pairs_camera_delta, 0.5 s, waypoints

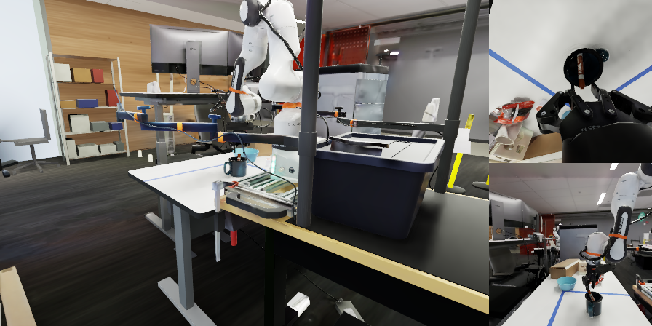R -28 -66 1461, 0 92 38, -100 -2 6, 46. Camera 430, 0 -97 -25

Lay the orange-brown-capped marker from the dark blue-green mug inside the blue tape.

position x=-1 y=+20 z=+11 rotation rx=-0.5 ry=-1.9 rz=-0.5 grip=-1
